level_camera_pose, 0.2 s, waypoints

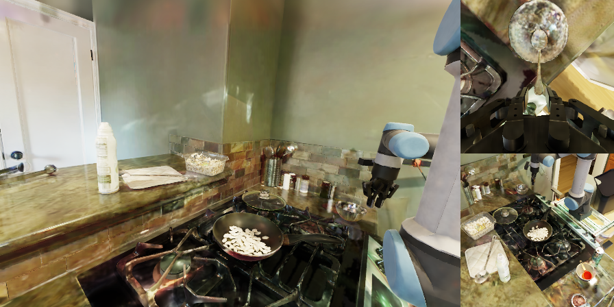R 574 282 665, -1 100 8, 99 0 11, 28. Camera 414, 1 19 98, 100 -7 0
R644570416499600508599500511028

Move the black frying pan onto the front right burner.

R643568416499600508599500512028
